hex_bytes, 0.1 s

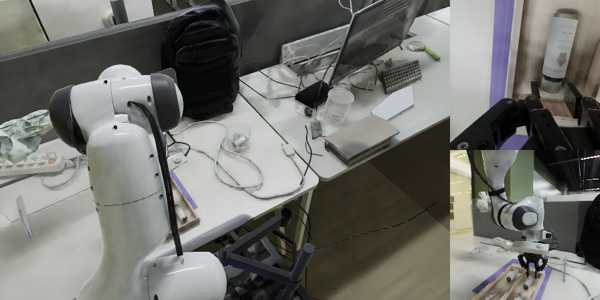R -255 954 697, -2 100 2, -77 0 -63, 34. Camera 981, 0 75 67, 100 0 0

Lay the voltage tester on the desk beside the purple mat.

8008008008008008009FA
